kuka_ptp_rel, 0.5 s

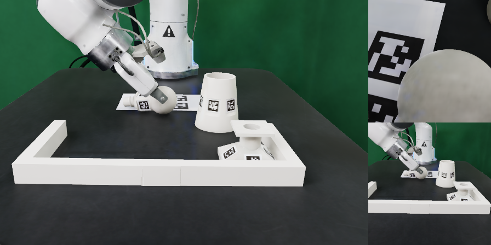R joints -16 24 -4 -142 52 126 57, 356 -37 51, -13 70 -70, 98 18 0, 79. Camera 1082 -41 249, -93 8 -35, 8 100 3

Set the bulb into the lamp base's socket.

PTP_REL {A1 0.22, A2 1.68, A3 1.22, A4 -0.16, A5 2.43, A6 2.07, A7 -1.18}
GRIP(79.4)
